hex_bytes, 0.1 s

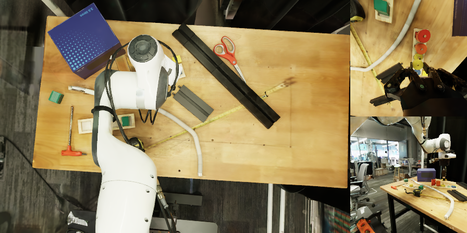R -59 942 203, 3 100 2, -30 0 95, 35. Camera 1023, 0 100 7, 100 0 0

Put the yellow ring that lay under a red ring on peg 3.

800803808800800800FFF
